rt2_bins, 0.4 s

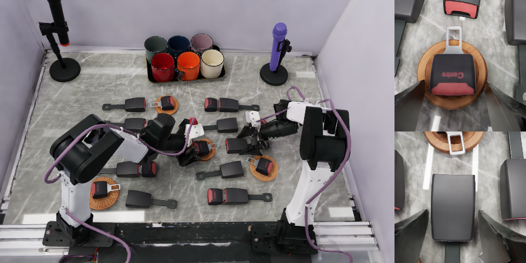R 323 -191 30, -9 87 -48, 99 11 0, 62. L 296 -35 34, 24 -87 -43, -96 -26 0, 73. Camera -165 12 963, 49 -4 -87, 2 -100 6

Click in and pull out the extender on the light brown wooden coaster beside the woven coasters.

0 128 128 128 128 128 128 227 129 129 127 129 127 128 196
